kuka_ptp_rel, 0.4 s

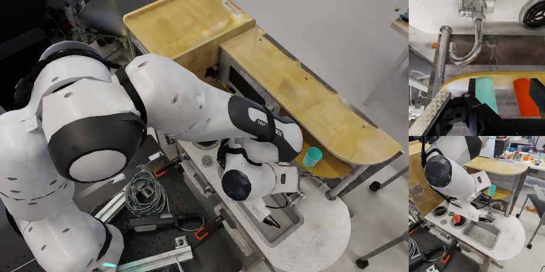R joints 9 17 -19 -130 121 165 -129, 588 -130 303, 66 6 -75, -9 100 1, 66. Camera 181 -303 1152, 27 42 -86, 84 -54 0

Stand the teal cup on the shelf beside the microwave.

PTP_REL {A1 0.08, A2 -0.09, A3 -0.03, A4 -0.06, A5 0.10, A6 0.04, A7 -0.07}
GRIP(65.6)
